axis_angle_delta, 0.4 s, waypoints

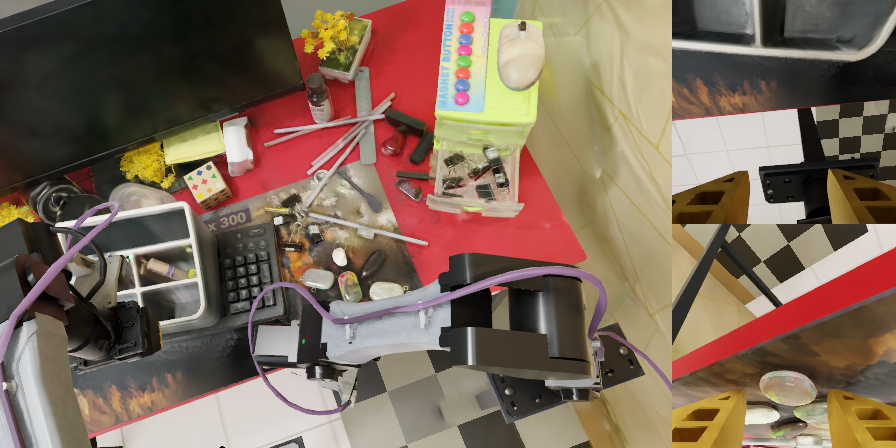R 175 7 17, 34 -23 -91, 55 83 -1, 38. L 203 288 199, -1 0 -100, -9 -100 0, 36. Camera 0 3 865, 37 -2 -93, -32 -94 -11

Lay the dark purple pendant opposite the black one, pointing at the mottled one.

right position: 1.2 -1.4 6.5; rotation: 0.48 -0.19 -0.85 11.7; gripper: 3.8
left position: 0.0 0.0 0.0; gripper: 3.7
